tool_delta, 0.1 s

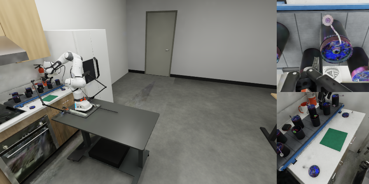R -1327 739 1792, -35 93 10, -37 -4 -93, 83. Camera 1081, 0 45 89, 100 0 0

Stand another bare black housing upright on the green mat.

R503532446504502499501
